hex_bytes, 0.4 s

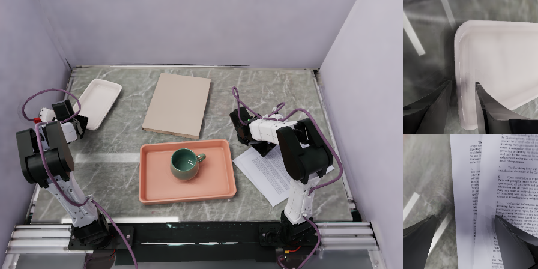R 262 941 552, 63 65 42, 56 -1 -83, 80. L -464 932 610, -40 70 59, 29 -51 81, 33. Camera 966, 2 85 52, 100 -2 0

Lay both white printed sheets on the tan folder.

7CE7FE82C8008008001238BC85A5C67C77EE8269A8
